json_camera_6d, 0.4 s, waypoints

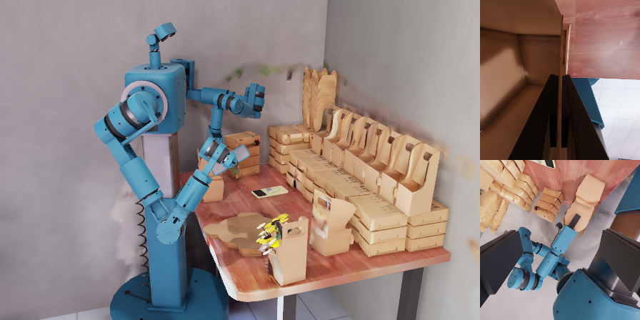R -40 3 1726, -2 1 100, -86 51 -2, 72. L -123 16 2021, -12 89 43, 20 45 -87, 2. Camera 896, 0 -94 -34
{"right": {"position": [-0.040, 0.003, 1.726], "rotation": [0.514, 0.858, 0.004, -0.857, 0.514, -0.024], "gripper": 0.072}, "left": {"position": [-0.123, 0.016, 2.021], "rotation": [0.973, 0.017, 0.230, 0.199, 0.447, -0.872], "gripper": 0.002}}

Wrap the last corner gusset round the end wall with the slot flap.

{"right": {"position": [-0.039, 0.001, 1.726], "rotation": [0.515, 0.857, 0.003, -0.857, 0.515, -0.023], "gripper": 0.072}, "left": {"position": [-0.123, 0.024, 2.024], "rotation": [0.973, 0.016, 0.230, 0.199, 0.449, -0.871], "gripper": 0.000}}
